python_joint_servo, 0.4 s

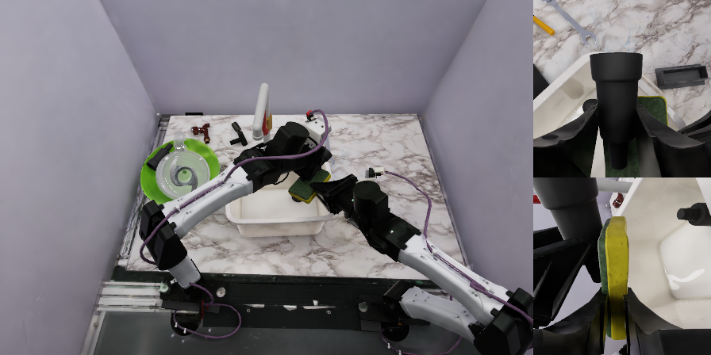R joints 43 58 43 -4 11 80, 263 -51 256, 80 50 -32, -15 -36 -92, 13. L joints -47 92 90 -28 -2 -9, 325 -37 288, 62 -60 -50, -65 -75 10, 37. Camera -162 30 974, 53 8 -85, 10 -99 -3
right.servo_j([0.746, 1.017, 0.752, -0.062, 0.194, 1.395])
right.gripper.move(0.013)
left.servo_j([-0.828, 1.614, 1.576, -0.486, -0.033, -0.148])
left.gripper.move(0.037)

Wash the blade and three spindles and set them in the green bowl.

right.servo_j([0.559, 1.032, 0.755, 0.017, 0.010, 1.376])
right.gripper.move(0.000)
left.servo_j([-0.827, 1.608, 1.566, -0.474, -0.031, -0.150])
left.gripper.move(0.000)
